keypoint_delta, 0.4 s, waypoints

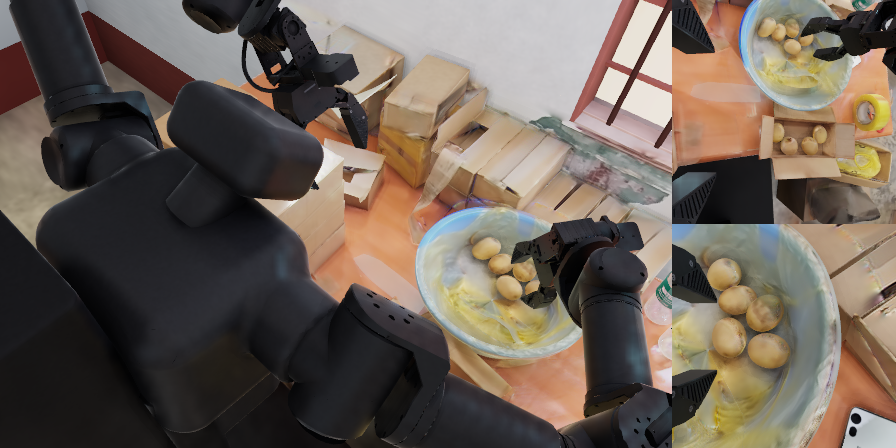R 364 915 580, -7 94 34, 16 35 -92, 67. L 9 665 621, 39 88 -27, -69 8 -72, 108. Camera 1011, 0 79 62, 100 0 0

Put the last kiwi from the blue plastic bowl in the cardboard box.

R498567524501498504502501495 L500500500500500500499501500
